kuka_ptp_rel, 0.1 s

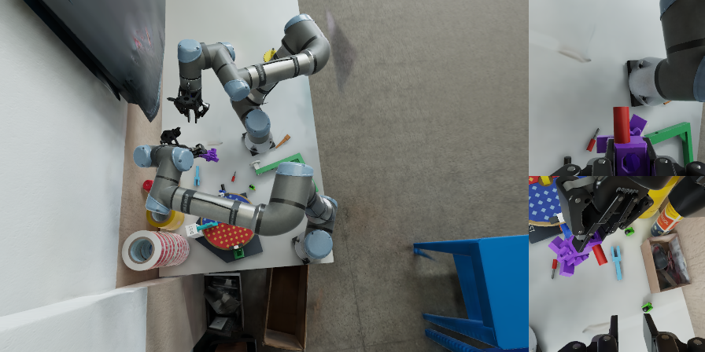R joints -86 -46 -117 -88 103 -55, 265 -360 374, 30 25 -92, 85 -51 14, 26. L joints -129 -114 -67 -112 64 59, 287 -243 289, -55 -12 -83, -84 9 54, 27. Camera 219 244 1429, -11 -24 -96, -91 42 0

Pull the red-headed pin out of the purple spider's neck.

R: PTP_REL {A1 0.70, A2 0.01, A3 -0.37, A4 0.77, A5 0.43, A6 -1.01}
R: GRIP(26.0)
L: PTP_REL {A1 0.71, A2 0.08, A3 0.14, A4 -1.08, A5 -0.48, A6 -0.74}
L: GRIP(0.1)
